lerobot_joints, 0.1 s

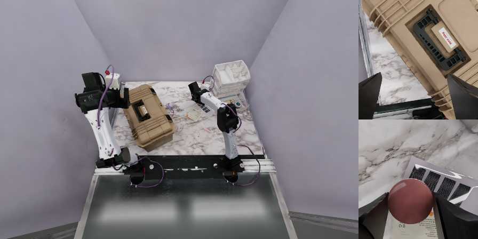R joints 26 127 104 -38 36 45, 501 -145 79, 61 -35 -71, -49 -87 0, 56. L joints 17 80 118 -85 19 19, 269 339 371, 70 -12 -71, -17 -99 0, 86. Camera -173 42 953, 49 -2 -87, -2 -100 1
{"right_j1.pos": 26.3, "right_j2.pos": 126.6, "right_j3.pos": 104.5, "right_j4.pos": -37.7, "right_j5.pos": 36.1, "right_j6.pos": 45.1, "right_grip.pos": 64, "left_j1.pos": 16.7, "left_j2.pos": 80.1, "left_j3.pos": 118.1, "left_j4.pos": -85.4, "left_j5.pos": 19.1, "left_j6.pos": 18.8, "left_grip.pos": 99}

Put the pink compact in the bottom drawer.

{"right_j1.pos": 26.3, "right_j2.pos": 126.7, "right_j3.pos": 104.8, "right_j4.pos": -37.7, "right_j5.pos": 36.1, "right_j6.pos": 45.3, "right_grip.pos": 50, "left_j1.pos": 16.7, "left_j2.pos": 80.1, "left_j3.pos": 118.1, "left_j4.pos": -85.4, "left_j5.pos": 19.1, "left_j6.pos": 18.8, "left_grip.pos": 100}
